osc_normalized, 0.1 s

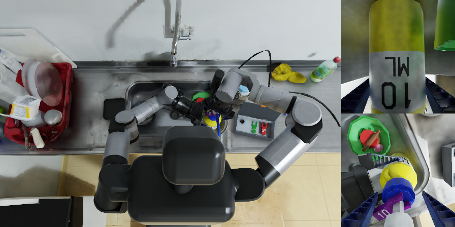R 333 -186 200, -1 0 -100, -47 -88 0, 85. L 331 -189 113, -30 -84 -45, 94 -34 0, 88. Camera -18 29 1218, 33 0 -94, -1 -100 0

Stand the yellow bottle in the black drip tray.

[-0.004, 0.001, 0.208, 0.000, 0.000, 0.000, -0.66, 0.000, 0.000, 0.000, 0.000, 0.000, 0.000, 0.08]
